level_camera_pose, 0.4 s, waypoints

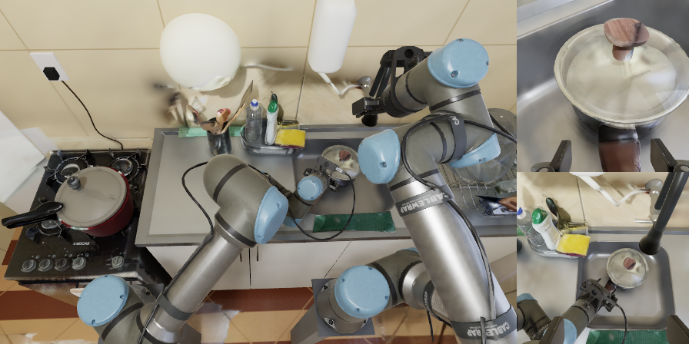R 297 585 547, -4 87 49, 100 1 7, 88. L 287 1108 680, 39 71 59, 83 1 -56, 70. Camera 1219, 1 84 54, 100 -1 0
R574646387496587549600501507088 L572777420539571559583501444070

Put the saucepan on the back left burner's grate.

L573785420539572558583501444070
